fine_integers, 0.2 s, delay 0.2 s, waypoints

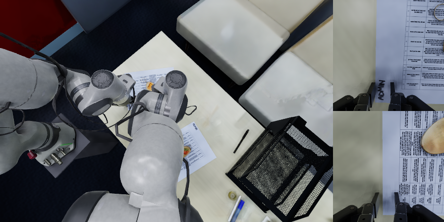R 517 -2 14, 2 2 -100, 63 78 3, 28. L 355 166 14, 3 -2 -100, 79 -62 4, 29. Camera 340 -113 852, 14 12 -98, 67 -75 0
51708,-223,1384,10386,29503,452,2816,35518,16615,1355,27953,13638,295,2853

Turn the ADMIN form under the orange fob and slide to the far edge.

51670,-241,1569,10339,29492,413,2805,35484,16577,1332,27957,13654,267,2839
